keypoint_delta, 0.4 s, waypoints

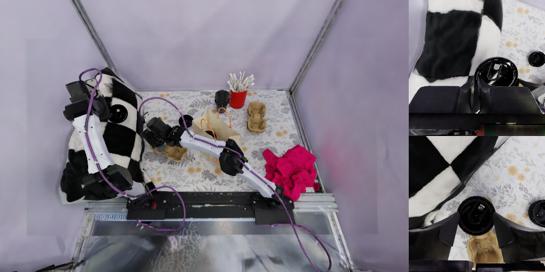R -275 826 493, -63 58 51, 63 0 78, 68. L -450 644 503, -23 71 67, 95 0 32, 7. Camera 957, -2 86 51, 100 2 0

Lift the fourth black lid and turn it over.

R500500500490500487511500513 L500500500493500498507500503
